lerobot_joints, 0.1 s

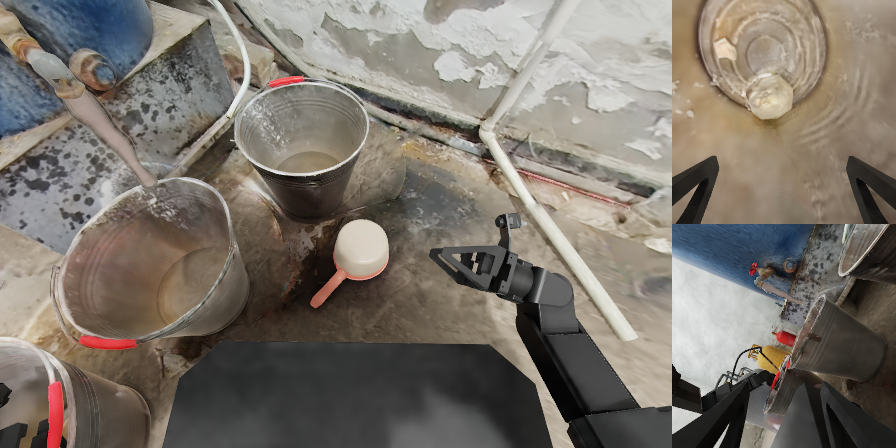R joints 6 19 7 -79 -109 42 68, 424 -142 369, 30 94 15, 39 2 -92, 56. L joints -52 -45 18 90 60 7 -62, 114 523 223, -18 -5 -98, 41 -91 -3, 99. Torso joints 300. Base. Camera 220 24 823, 50 2 -87, 1 -100 -1
{"right_j1.pos": 6.2, "right_j2.pos": 19.2, "right_j3.pos": 7.1, "right_j4.pos": -79.0, "right_j5.pos": -109.5, "right_j6.pos": 41.7, "right_j7.pos": 67.8, "right_grip.pos": 56, "left_j1.pos": -52.1, "left_j2.pos": -44.8, "left_j3.pos": 17.7, "left_j4.pos": 89.7, "left_j5.pos": 60.2, "left_j6.pos": 7.4, "left_j7.pos": -62.0, "left_grip.pos": 99, "t1.pos": 300.0, "forward.pos": 0.0, "left.pos": 0.0, "turn_left.pos": 0.0}

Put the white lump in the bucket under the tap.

{"right_j1.pos": 6.2, "right_j2.pos": 19.2, "right_j3.pos": 7.1, "right_j4.pos": -79.0, "right_j5.pos": -109.5, "right_j6.pos": 41.7, "right_j7.pos": 67.8, "right_grip.pos": 56, "left_j1.pos": -44.7, "left_j2.pos": -44.9, "left_j3.pos": 11.1, "left_j4.pos": 76.8, "left_j5.pos": 60.5, "left_j6.pos": 0.9, "left_j7.pos": -60.7, "left_grip.pos": 100, "t1.pos": 300.0, "forward.pos": 0.0, "left.pos": 0.0, "turn_left.pos": 0.0}
